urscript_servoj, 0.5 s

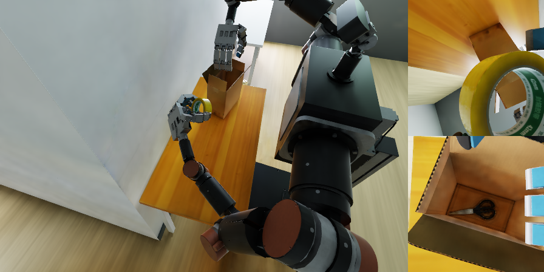R joints 16 69 99 33 -134 -102 70, 397 -386 323, -10 -32 -94, -45 -83 33, 60, tips -100 -57 141, -114 -133 143, -86 -147 140, -59 -164 137. L joints -111 -93 -57 71 -124 -22 -126, 432 -2 276, -58 -67 -46, 81 -52 -26, 86, tips -102 48 144, -129 162 144, -98 174 142, -56 165 137. Camera 194 601 942, 22 -57 -79, -93 -36 0
servoj([0.2826, 1.2116, 1.7272, 0.5712, -2.3396, -1.7733, 1.2281]) # right
rq_move(148) # right
set_thumb([-0.100, -0.057, 0.141]) # right
set_index([-0.114, -0.133, 0.143]) # right
set_middle([-0.086, -0.147, 0.140]) # right
set_ring([-0.059, -0.164, 0.137]) # right
servoj([-1.9318, -1.6147, -0.9982, 1.2367, -2.1655, -0.3910, -2.1909]) # left
rq_move(104) # left
set_thumb([-0.102, 0.048, 0.144]) # left
set_index([-0.129, 0.162, 0.144]) # left
set_middle([-0.098, 0.174, 0.142]) # left
set_ring([-0.056, 0.165, 0.137]) # left

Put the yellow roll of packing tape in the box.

rq_move(147) # right
servoj([-2.0171, -1.6337, -0.6431, 1.2176, -2.4950, 0.0104, -2.4548]) # left
rq_move(111) # left
set_middle([-0.098, 0.175, 0.142]) # left
